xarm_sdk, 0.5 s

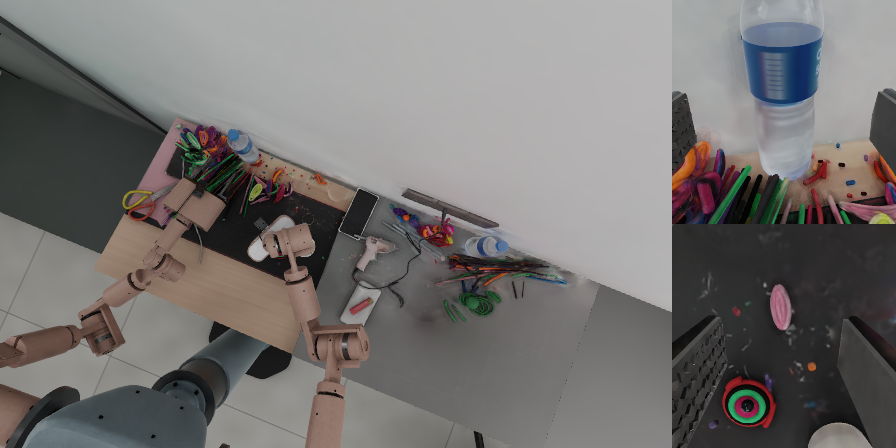R 519 -44 62, 8 22 -97, 89 -45 -3, 51. L 651 150 134, 95 -20 -24, -21 -98 -1, 81. Camera 534 -262 1249, 7 3 -100, 33 -94 0
right.set_servo_cartesian([519.4, -44.2, 61.6, -178.3, -13.2, 62.8])
right.set_gripper_position(533)
left.set_servo_cartesian([651.3, 149.5, 133.9, -178.6, -75.9, -13.3])
left.set_gripper_position(844)

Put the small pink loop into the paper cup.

right.set_servo_cartesian([520.8, -36.5, 50.5, -179.6, -14.4, 71.4])
right.set_gripper_position(534)
left.set_gripper_position(848)
